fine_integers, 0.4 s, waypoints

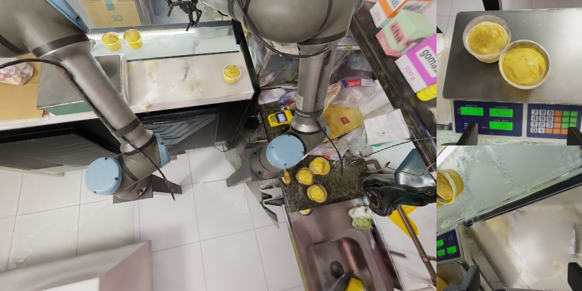R 666 25 201, -12 55 -83, -42 -79 -46, 87. L 636 496 275, -40 -3 -92, -6 100 0, 87. Camera -113 -3 746, 29 -12 -95, -15 -99 7
66579,2499,20115,-25308,5102,3180,8718,63647,49580,27454,865,-27252,228,8729

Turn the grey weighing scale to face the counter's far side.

done
